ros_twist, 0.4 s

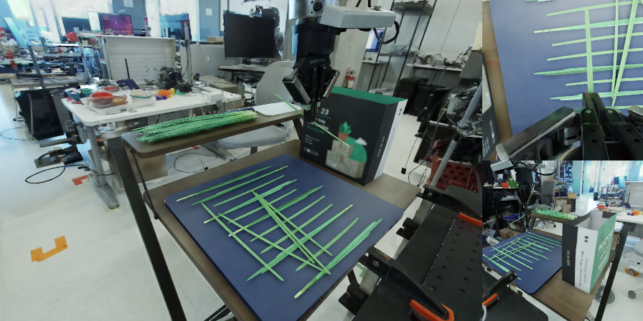R 569 29 224, -12 -6 -99, 7 100 -7, 5. Camera 290 437 361, 68 -57 -46, -62 -78 4

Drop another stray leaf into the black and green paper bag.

twist: {linear: {x: 0.021, y: -0.143, z: 0.116}, angular: {x: -0.07, y: -0.31, z: -0.01}}
gripper: {position: 0.000}
